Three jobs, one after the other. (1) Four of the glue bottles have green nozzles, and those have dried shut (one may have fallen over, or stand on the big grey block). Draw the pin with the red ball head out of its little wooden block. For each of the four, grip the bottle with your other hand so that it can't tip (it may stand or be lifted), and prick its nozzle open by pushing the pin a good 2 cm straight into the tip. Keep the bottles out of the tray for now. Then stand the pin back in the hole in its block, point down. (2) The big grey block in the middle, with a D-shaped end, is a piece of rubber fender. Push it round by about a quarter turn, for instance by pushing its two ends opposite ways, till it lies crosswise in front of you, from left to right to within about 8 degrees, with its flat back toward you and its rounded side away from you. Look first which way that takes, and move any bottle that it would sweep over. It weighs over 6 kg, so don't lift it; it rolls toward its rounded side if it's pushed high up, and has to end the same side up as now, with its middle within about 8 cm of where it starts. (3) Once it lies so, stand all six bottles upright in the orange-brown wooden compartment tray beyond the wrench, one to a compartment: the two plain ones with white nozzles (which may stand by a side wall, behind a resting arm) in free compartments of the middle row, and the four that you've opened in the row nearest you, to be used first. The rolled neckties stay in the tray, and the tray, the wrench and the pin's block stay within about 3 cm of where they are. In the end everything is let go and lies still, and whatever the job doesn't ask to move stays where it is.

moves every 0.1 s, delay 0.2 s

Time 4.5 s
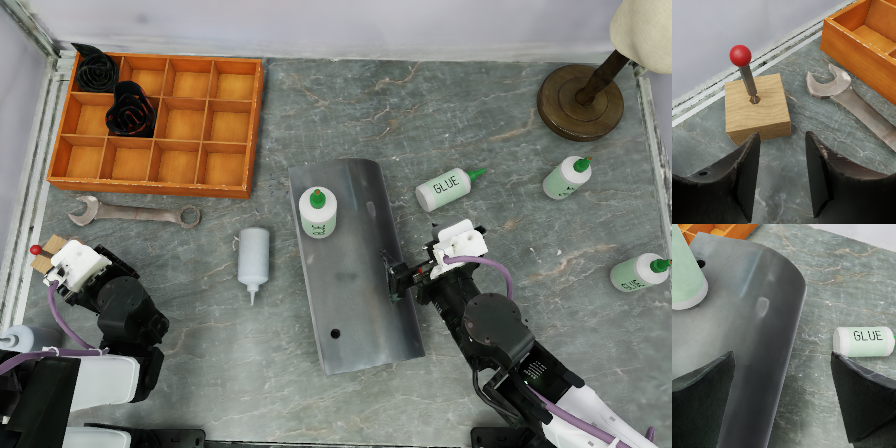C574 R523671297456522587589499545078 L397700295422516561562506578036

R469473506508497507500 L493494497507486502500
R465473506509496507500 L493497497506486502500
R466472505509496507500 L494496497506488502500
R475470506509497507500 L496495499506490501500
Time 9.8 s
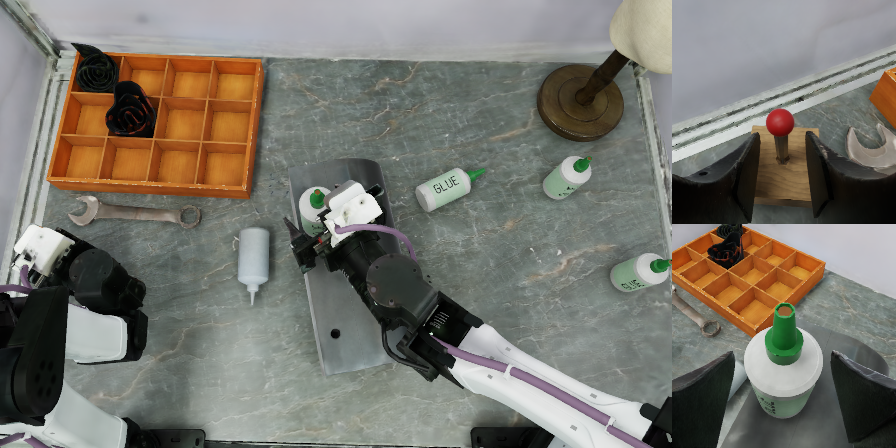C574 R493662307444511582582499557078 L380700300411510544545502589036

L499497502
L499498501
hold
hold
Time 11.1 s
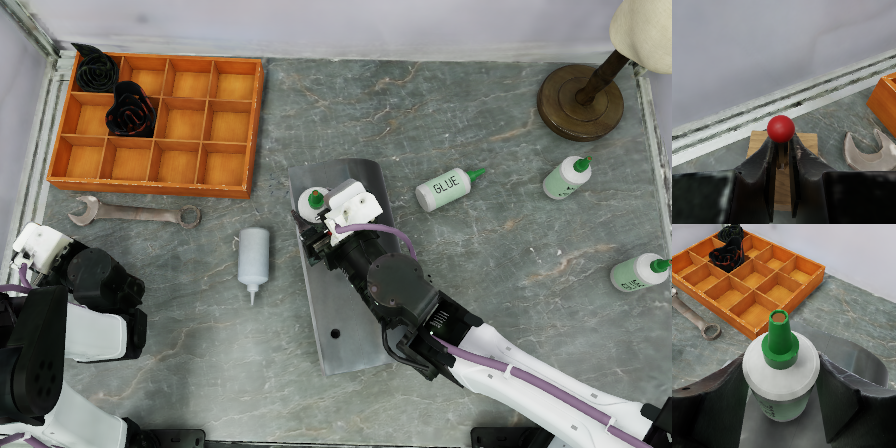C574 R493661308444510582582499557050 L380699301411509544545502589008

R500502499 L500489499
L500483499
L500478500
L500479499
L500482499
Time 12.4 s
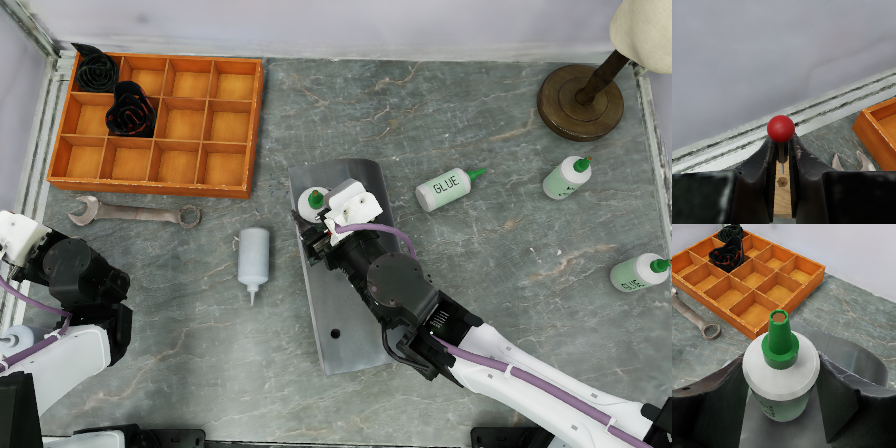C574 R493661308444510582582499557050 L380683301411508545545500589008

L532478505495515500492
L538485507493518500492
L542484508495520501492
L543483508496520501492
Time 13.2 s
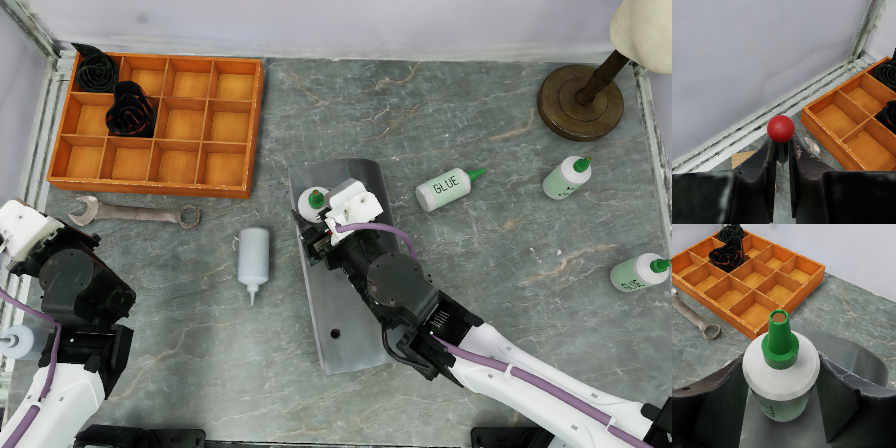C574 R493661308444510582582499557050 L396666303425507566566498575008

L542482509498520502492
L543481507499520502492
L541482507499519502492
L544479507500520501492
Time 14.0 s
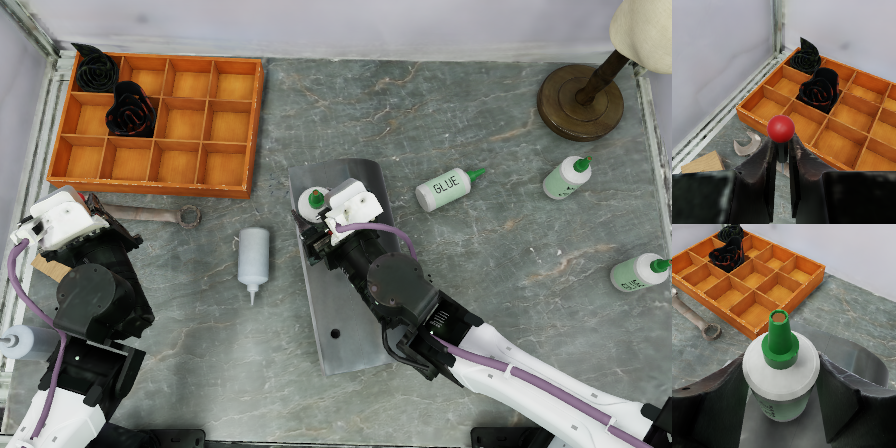C574 R493661308444510582582499557050 L419656308454505589589499546008

L545478505500520501492
L547475505500520501492
L547474505500520501492
L548475505500521502492
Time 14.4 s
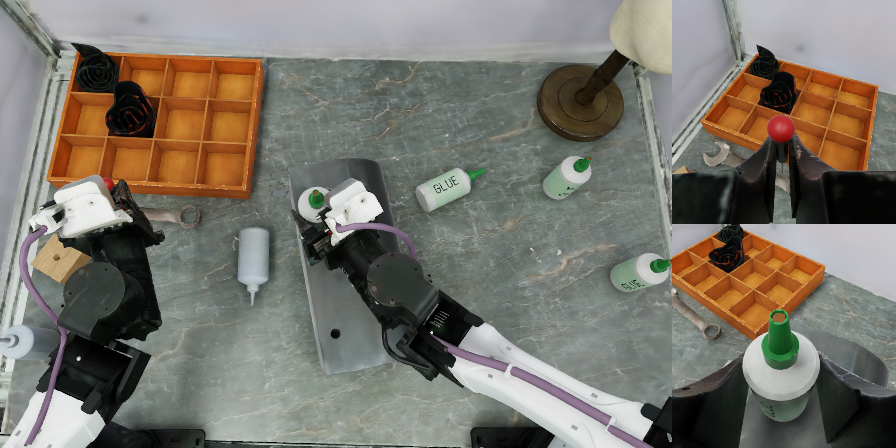C574 R493661308444510582582499557050 L433649311472504596596499528008

L549477505499521502492
L550479505498521502492
L551478505499521502492
L538484502499516502492
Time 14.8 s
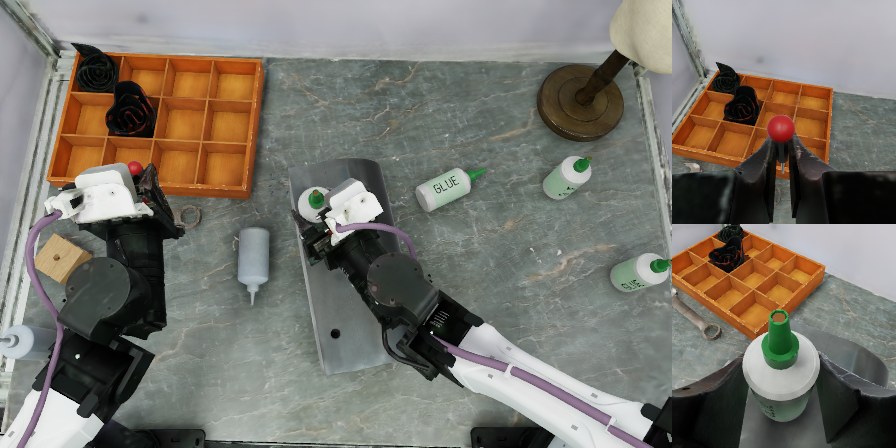C574 R493661308444510582582499557050 L445641314490503599599499510008

L538485501499516502492
L540484501499517502492
L547477503500519501492
R499488500501500501490 L551474503501521501492
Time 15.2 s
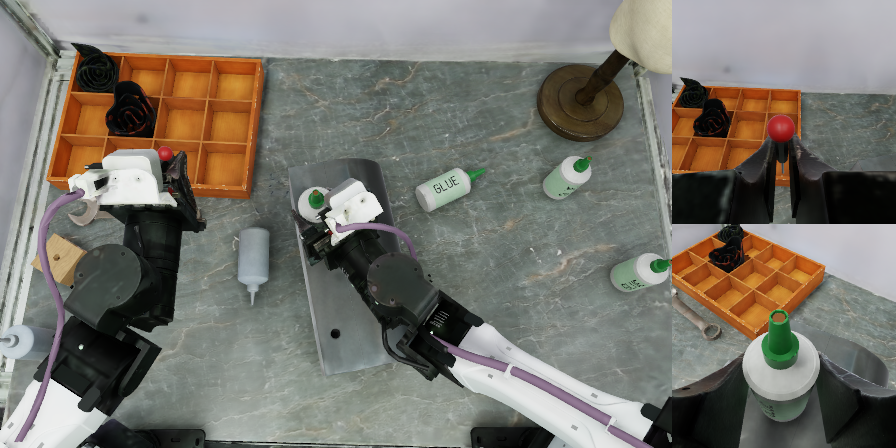C574 R493661308444510582582499557050 L454637315503503600600499497008

R499474500502500502490 L551475502500522501492
R499463501503500503490 L550477501500522501492
R502449499505499504490 L551477500500522501492
R504434497507499507490 L552477499500523502492
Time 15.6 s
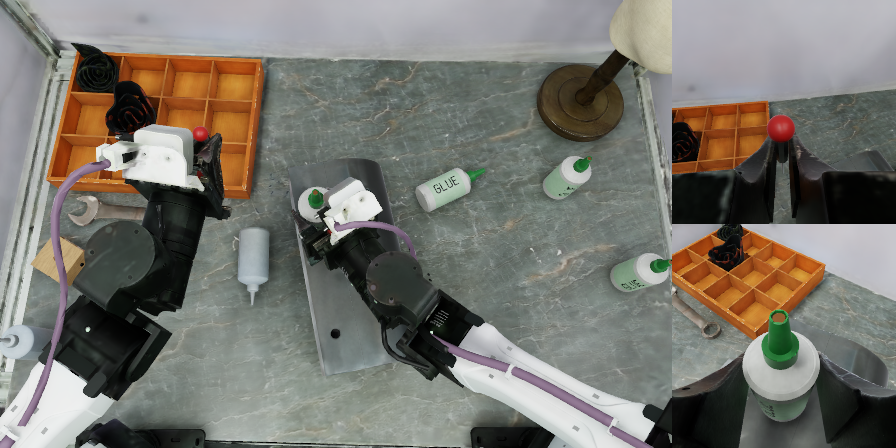C574 R493661308444512582582499557050 L467630318520502598598500480008

R505423496509499509490 L551478498500522502492
R502425498511499511490 L537484496500517501492
R511438492514498514490 L537485495500517501492
R521456484516497514490 L539483495500518501492
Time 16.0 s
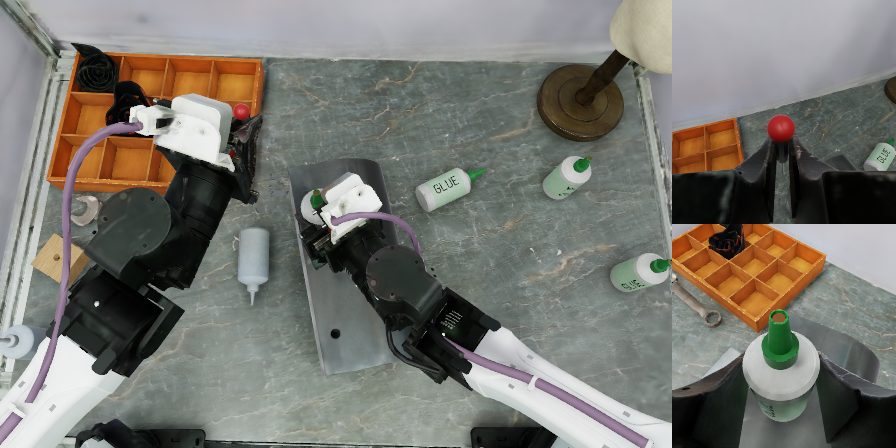C574 R495654305443517580581498558050 L481623321539502592592500461008

R530468478517496514490 L545478497501520501492
R534470482518494514490 L550475497502522501492
R533463490520492516490 L551477495501523501492
R529459496521492516490 L548478494501522501492
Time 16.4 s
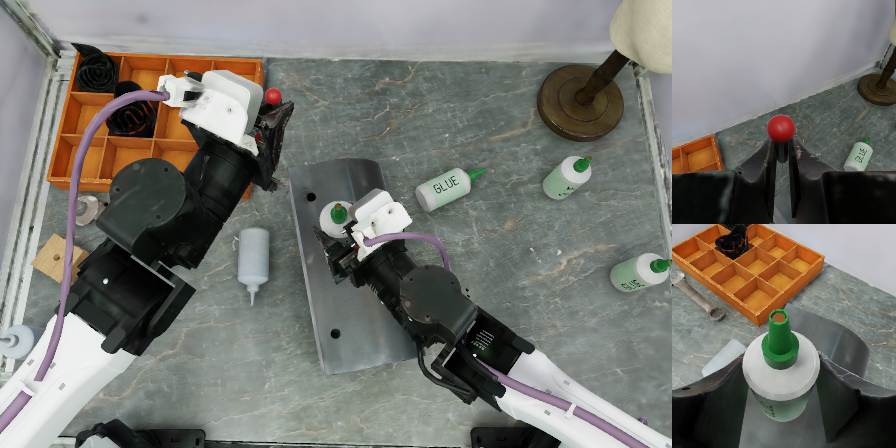C574 R502656300441515579580498560050 L489619322550502587587501450008

R518450511518491513490 L548478493501523501492
R507441524515489510490 L548479492501523502492
R499436532514489508490 L547479492500522502492
R495436539511488506490 L542483491500520502492
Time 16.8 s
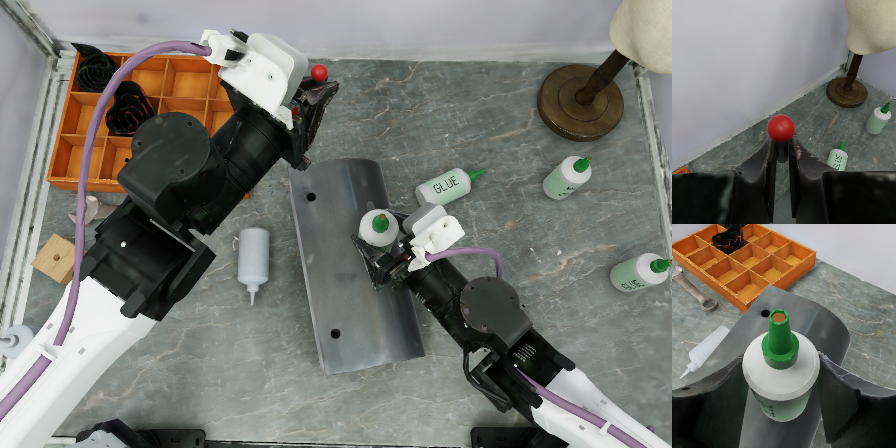C574 R514658301437510577577501563050 L503612325566500575575502434008

R492446537508488503490 L536487489500518502492
R492456534505488501490 L529491488499515502492
R494463527505490500490 L524492488499512501492
R494466521507490500490 L517494488499509501492
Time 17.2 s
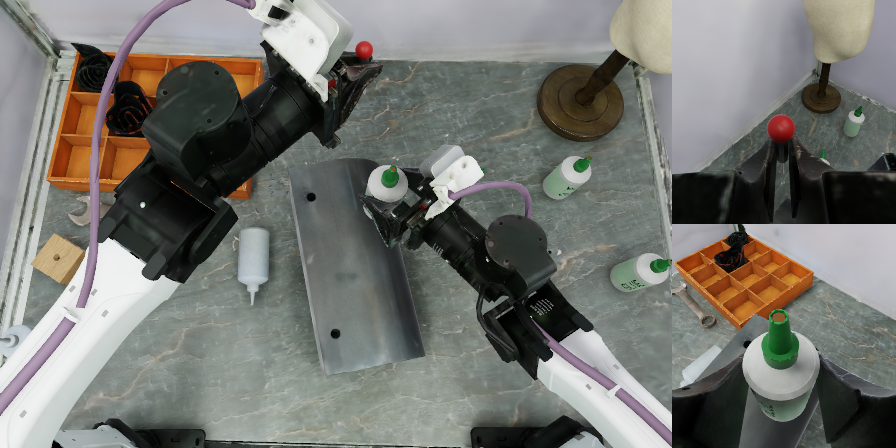C574 R515650312433510573574503567050 L512608326576500565565503424008

R494466518508491500490 L512496488500507501492
R494465518510492501490 L508497489500505501492
R495464517511493502490 L507496490500504500492
R495464516512494502490 L507495491500503500492
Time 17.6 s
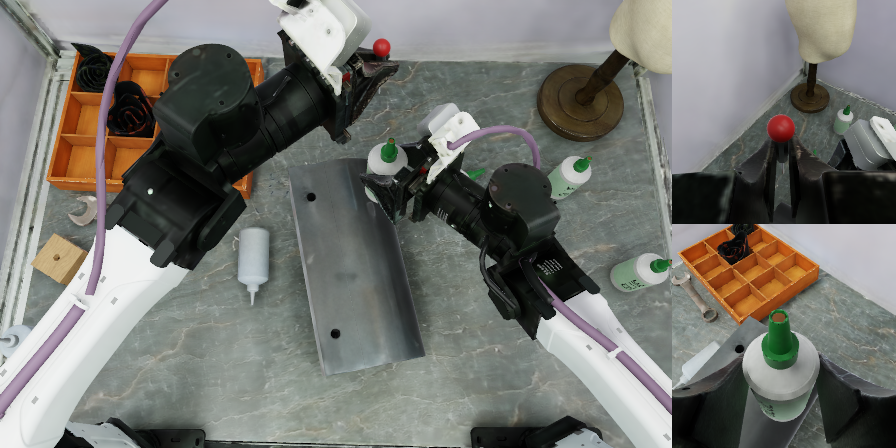C574 R515649318428517568569506572050 L516607326580501560560503420008

R493462514512495502490 L506495491
R491460513513496503490 L506496492
R490458512513497503490 L504497495
R491459511514498503490 L501499498
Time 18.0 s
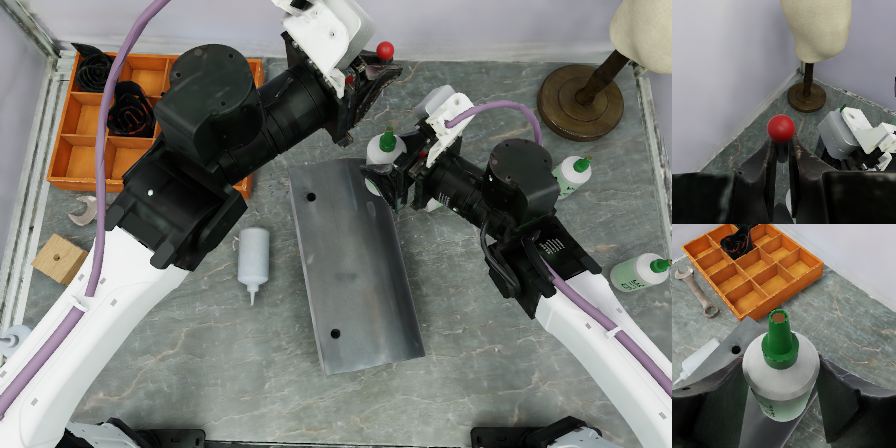C574 R514649321426520564566507575050 L517606324581501558558503419008

R492461511514498503490
R495463510514499504490
R495464510514499504490
R496464509514499504490
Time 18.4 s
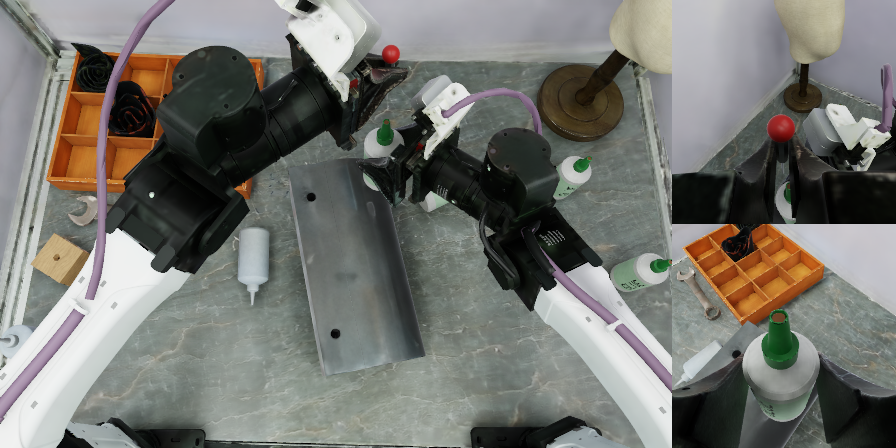C574 R514648322426521564566508575050 L518606323582502557557503418008

R495463509514499504490
R496465509514499504490
R496470507512499504490
R497479505510499503490
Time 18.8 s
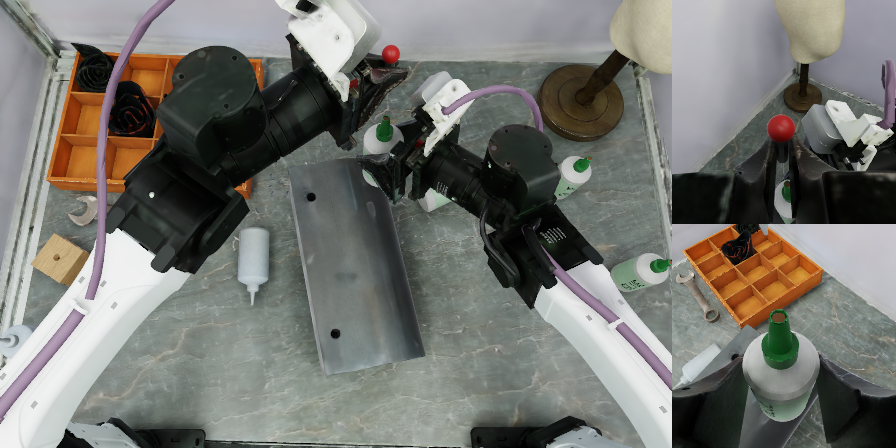C574 R514645323425519564566506575050 L518606323582502557557503418008

R498486504507500502490
R499490503505500502490
R499494502
R500497501
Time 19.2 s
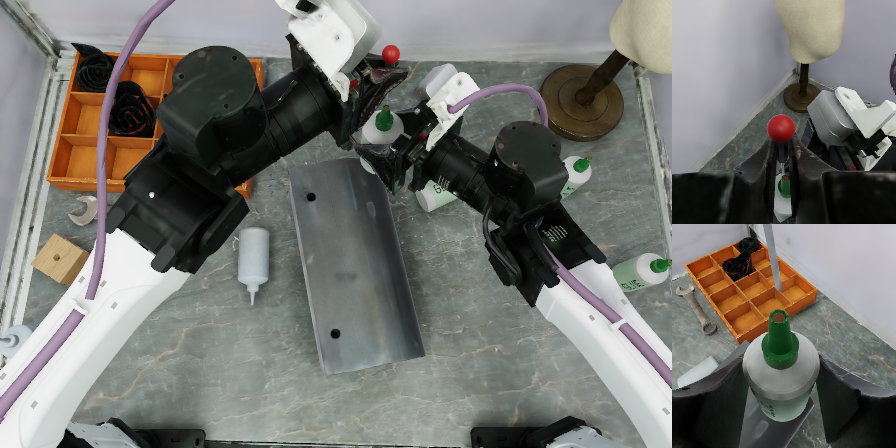C574 R513640324425512565565501576050 L518606323582502557557503418008

hold
R500502499
R500503499
R500503499
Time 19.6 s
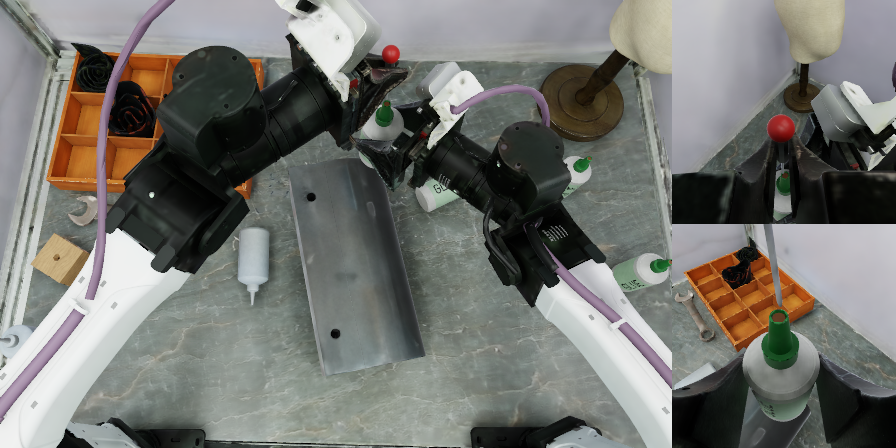C574 R513638325424509565565500576050 L518606323582502557557503418008

R500503499
R500503499
R501503499
R501503499
R500503499
R500503499
R501503499
R501503499
R500503499
R500503499 L501501500
R501503499 L502504499
R500503499 L502503499
R500503499 L501503499
R500503499 L501504499
R500503499 L501503499
R500502499 L501504499
R500502499 L501503499
L501502499
L501499499
L501496498
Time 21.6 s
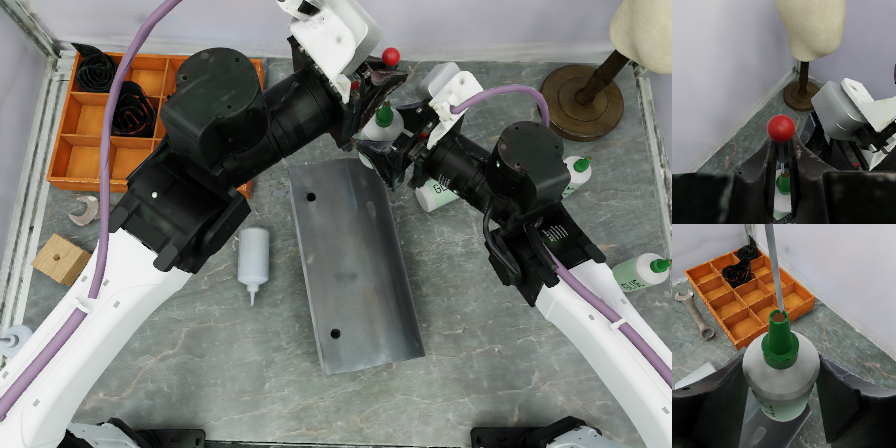C574 R513639325424510565565500576050 L518608323582503557557503418008

L501497498
L501497498
L501498498
L500499498
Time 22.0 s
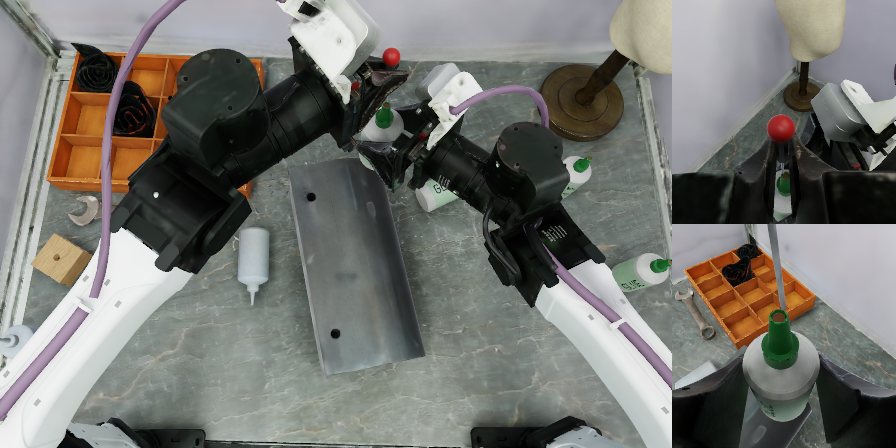C574 R513639324424510565565500576050 L518607323582502557557503418008

hold
L499498499
L499498499
L499498499
L499498499
L499498499
L499498499
L499498499
L499498499
L499498499
L500502500499500501492
L500506500
L501509501498500502492
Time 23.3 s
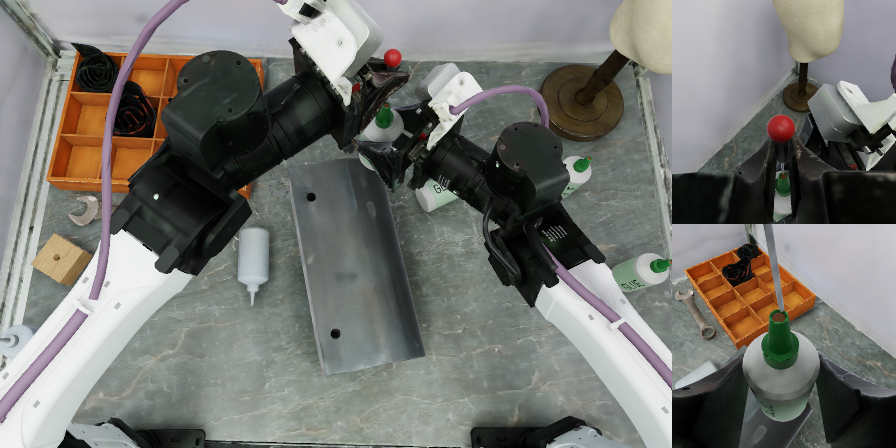C574 R513639324424510565565500576050 L518607323582502557557503418008

L501511501497500502492
L501514501497500502492
L501516501496500503492
L501519502496500503492
L501519502496500503492
R500498500 L501518502496500503492
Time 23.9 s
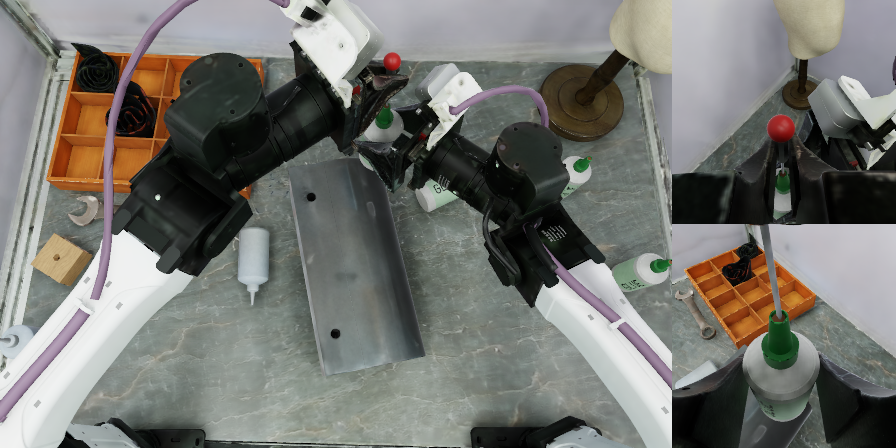C574 R513639324424511565565500576050 L518608323582503557557503418008

R500497501 L501520502496500503492
R500495501 L501522502495500504492
R500495501 L502523502495500504492
R500495501 L502526502494500505492
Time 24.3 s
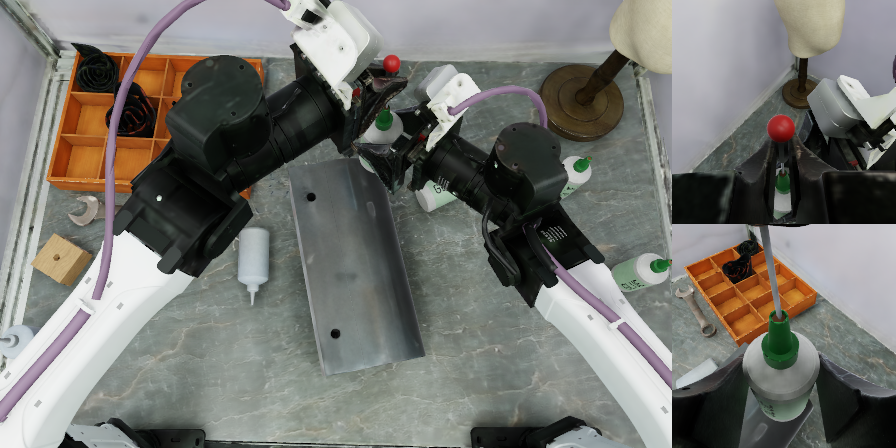C574 R513640324424512564565501576050 L518609323582503557557503418008

R500495501 L502529502493500505492
R500495501 L502529503493500505492
R500495501 L502529503493500505492
R500495501 L502528503493500505492
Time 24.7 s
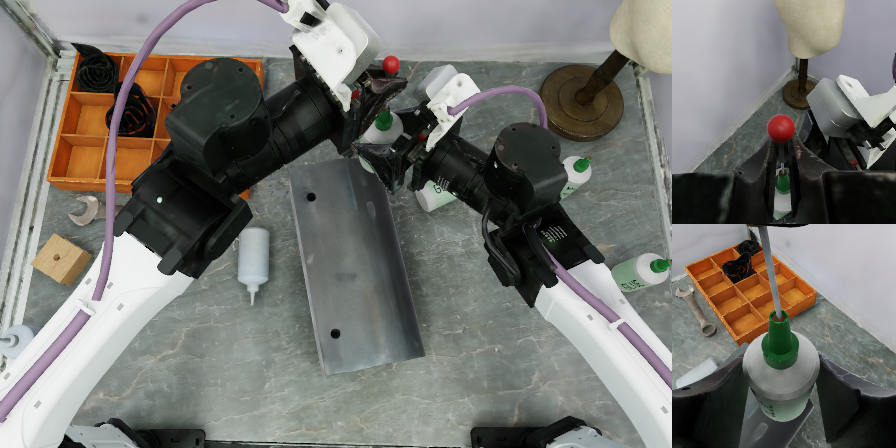C574 R513640324424512564565501576050 L518609323582502557557503418008

R500495501 L502528503493500505492
R500495501 L502528503493500506492
R500495501 L502528503493500506492
R500495501 L502527503493500505492
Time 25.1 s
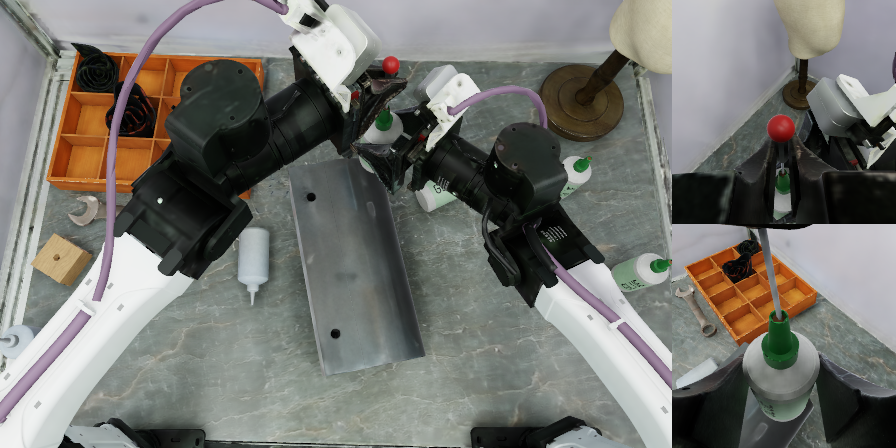C574 R513640324424512564565501576050 L518610323582502557557503418008

R500495501 L502526502493500505492
R500495501 L502524502494500505492
R500495501 L502518502495500504492
R501496502 L502514503496500503492
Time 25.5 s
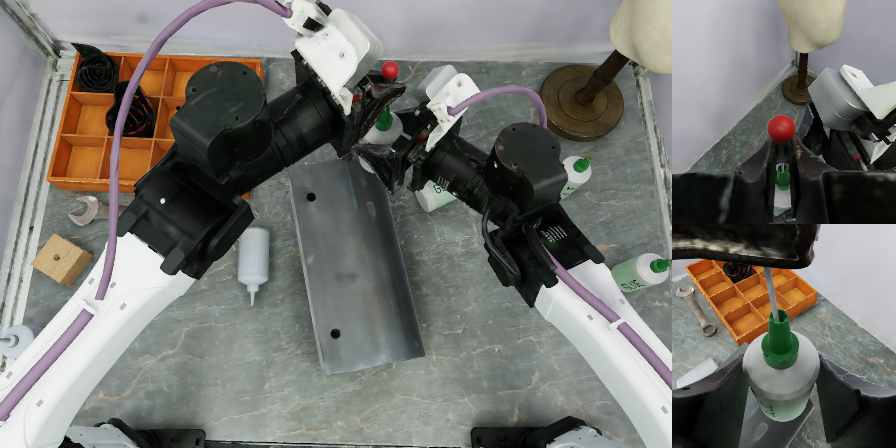C574 R512640324424512564564501577050 L518613323582506558558502418008

R501496502 L502511503497500502492
R501496502 L501505502
R501495502 L501498501
R500495502 L500498501
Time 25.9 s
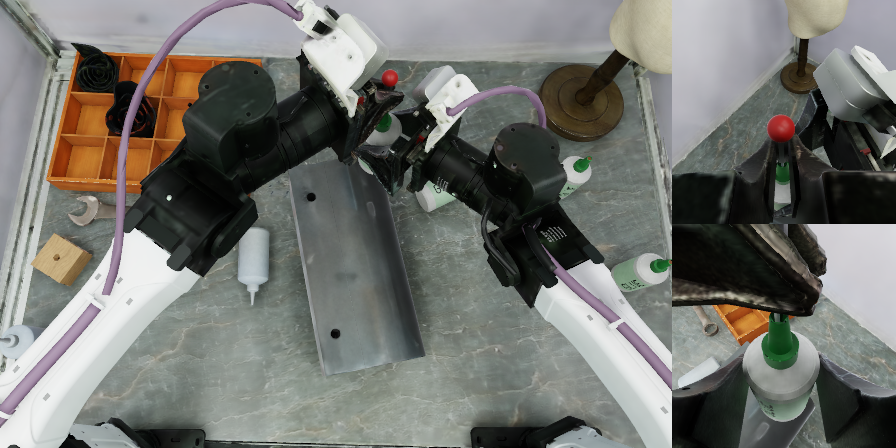C574 R512641324424512564564501577050 L518617323581510557558500418008

R500495501 L500498501
R500495501 L500498501
R500495501 L500498501
R500495501 L500498501
R499495501 L500498501
R500496501 L500498501
R500496501
R500496501
R499497500 L500501500
R499497500 L500502500
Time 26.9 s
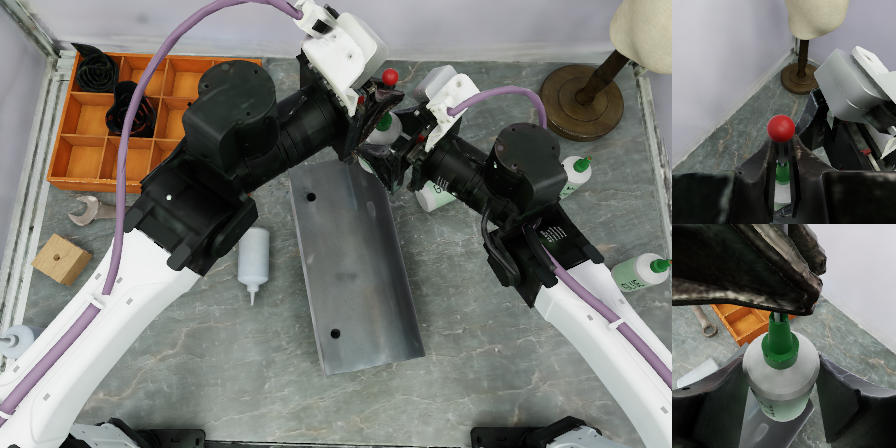C574 R512640324424511564565501576050 L518616323581510557558500418008

R499497500 L500504500
R500498500 L500506500499501501492
L500506500
L500506500
L500506500
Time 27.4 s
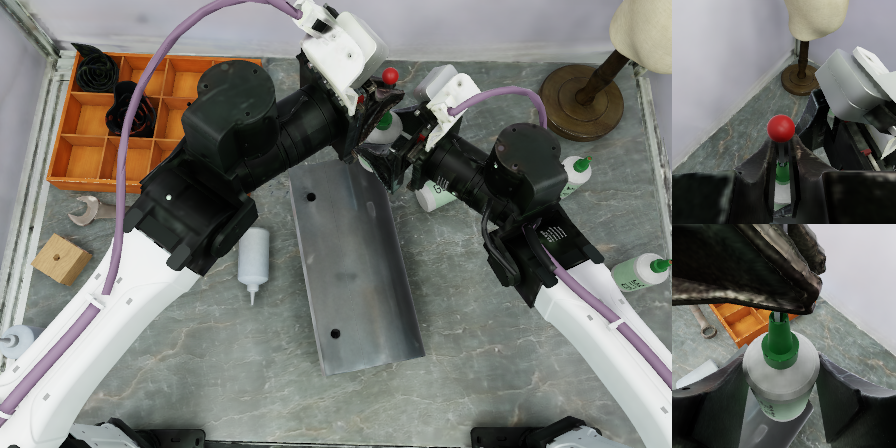C574 R512640324424511564565501576050 L518616323581509557558501418008

L500506500
L500506500
L500506500
L500506500
L500506500
L501506500
L500506500
L500505500
L500507500
L500508500
